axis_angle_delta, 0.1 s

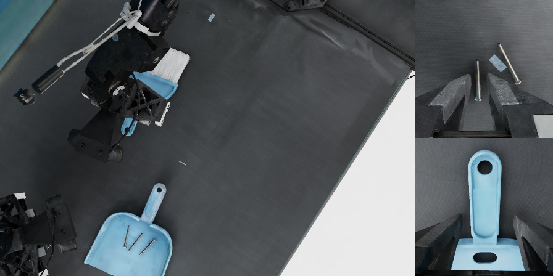R 99 -26 16, 0 3 -100, 97 24 1, 44. L 101 274 15, -1 -2 -100, -81 59 0, 13. Camera -104 6 713, 6 -9 -99, -82 -57 0

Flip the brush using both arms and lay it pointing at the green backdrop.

right position: -0.2 -0.6 -1.5; rotation: -0.92 0.36 -0.15 1.3; gripper: 4.4
left position: 0.0 0.0 0.0; gripper: 1.4
